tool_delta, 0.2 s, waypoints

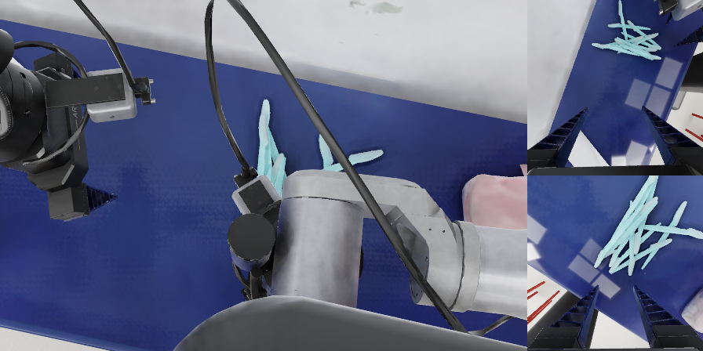R 40 819 89, -6 99 8, 85 0 52, 65. L -174 736 218, 40 91 7, 18 0 -98, 102. Camera 879, 0 97 25, 100 0 0

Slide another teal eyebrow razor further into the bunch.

R492480534498497509499 L500500500500500500501
